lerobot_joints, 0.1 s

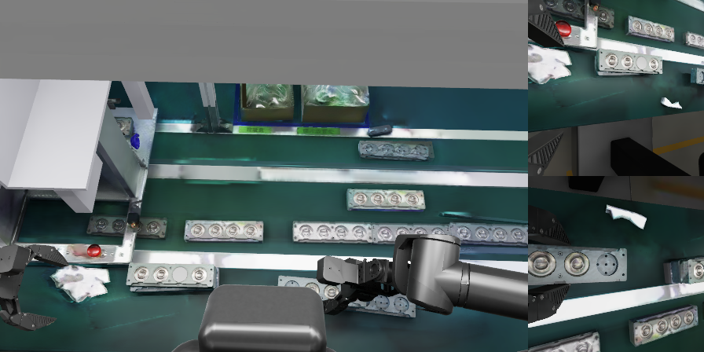R joints -105 -80 125 -152 -56 48 17, 235 -134 71, 2 43 -90, 100 -5 -1, 54. L joints 88 56 82 -118 26 -8 -86, 190 422 169, 0 -50 -87, -100 0 0, 108. Camera -7 -16 1155, 45 2 -90, 4 -100 -1
{"right_j1.pos": -105.3, "right_j2.pos": -79.5, "right_j3.pos": 125.3, "right_j4.pos": -152.3, "right_j5.pos": -56.3, "right_j6.pos": 48.3, "right_j7.pos": 17.3, "right_grip.pos": 50, "left_j1.pos": 87.8, "left_j2.pos": 55.7, "left_j3.pos": 82.1, "left_j4.pos": -118.5, "left_j5.pos": 25.7, "left_j6.pos": -8.1, "left_j7.pos": -85.6, "left_grip.pos": 100}

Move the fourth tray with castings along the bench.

{"right_j1.pos": -101.2, "right_j2.pos": -61.6, "right_j3.pos": 120.1, "right_j4.pos": -146.3, "right_j5.pos": -71.5, "right_j6.pos": 46.4, "right_j7.pos": 3.3, "right_grip.pos": 37, "left_j1.pos": 87.8, "left_j2.pos": 55.7, "left_j3.pos": 82.1, "left_j4.pos": -118.5, "left_j5.pos": 25.7, "left_j6.pos": -8.1, "left_j7.pos": -85.6, "left_grip.pos": 100}
